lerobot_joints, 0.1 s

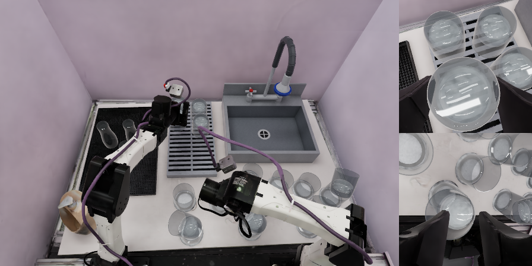R joints 65 93 88 -86 35 44, 175 -107 196, 52 -25 -81, 25 -87 43, 37. L joints -18 114 86 4 -1 -1, 551 127 169, 88 -27 -40, -29 -96 0, 70. Camera -85 46 934, 57 -1 -82, 0 -100 1
{"right_j1.pos": 65.5, "right_j2.pos": 92.9, "right_j3.pos": 88.2, "right_j4.pos": -86.3, "right_j5.pos": 35.5, "right_j6.pos": 44.0, "right_grip.pos": 43, "left_j1.pos": -18.4, "left_j2.pos": 113.7, "left_j3.pos": 85.8, "left_j4.pos": 4.0, "left_j5.pos": -1.2, "left_j6.pos": -0.8, "left_grip.pos": 82}

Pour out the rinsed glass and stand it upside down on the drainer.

{"right_j1.pos": 66.7, "right_j2.pos": 95.4, "right_j3.pos": 89.1, "right_j4.pos": -90.9, "right_j5.pos": 36.1, "right_j6.pos": 43.2, "right_grip.pos": 43, "left_j1.pos": -18.6, "left_j2.pos": 113.3, "left_j3.pos": 85.9, "left_j4.pos": 3.9, "left_j5.pos": -1.1, "left_j6.pos": -0.8, "left_grip.pos": 34}
